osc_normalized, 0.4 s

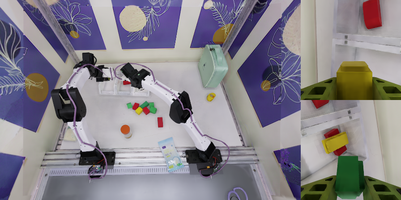R 467 60 156, 70 -3 -71, 68 -29 68, 23. L 515 279 139, 52 -33 -79, -84 -3 -54, 30. Camera -112 -8 853, 51 0 -86, -2 -100 -1

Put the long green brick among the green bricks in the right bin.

[-0.004, 0.017, -0.337, -0.051, 0.053, 0.009, 0.73, 0.000, 0.000, 0.000, 0.000, 0.000, 0.000, 0.60]
